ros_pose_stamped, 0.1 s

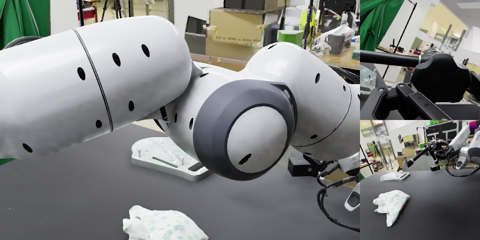R 765 -101 209, 39 90 19, 79 -43 43, 74. Camera -78 -411 566, 71 60 -38, 64 -77 0
pose: {position: {x: 0.7652, y: -0.1011, z: 0.2092}, orientation: {x: -0.440, y: -0.460, z: -0.723, w: 0.267}}
gripper: {position: 0.0737}

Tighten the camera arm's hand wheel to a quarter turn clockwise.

pose: {position: {x: 0.7654, y: -0.1020, z: 0.2089}, orientation: {x: -0.540, y: -0.323, z: -0.632, w: 0.452}}
gripper: {position: 0.0329}
